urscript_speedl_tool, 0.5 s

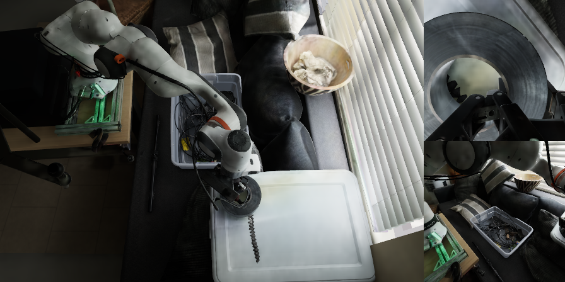R 60 1086 352, -5 100 -7, -76 1 66, 42. Camera 1149, 0 89 45, 100 0 0

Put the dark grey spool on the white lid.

speedl(in_tool([0.000, 0.000, 0.000, 0.00, 0.01, 0.01]), a=5)
rq_move(238)
